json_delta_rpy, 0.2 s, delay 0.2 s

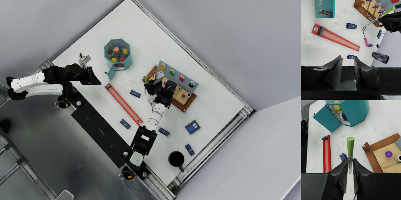R 378 -20 147, 4 92 -38, 91 -19 -36, 9. L 172 174 203, 67 -34 -66, 36 -63 69, 29. Camera 116 -321 1487, 15 16 -98, 72 -70 0

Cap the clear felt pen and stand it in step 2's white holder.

{"right": {"position": {"x": 23.6, "y": -16.1, "z": 2.7}, "rotation": {"roll": 3.0, "pitch": -3.9, "yaw": -2.9}, "grip": 0.00}, "left": {"position": {"x": 0.3, "y": 1.0, "z": -0.3}, "rotation": {"roll": 0.2, "pitch": 0.0, "yaw": -0.2}}}
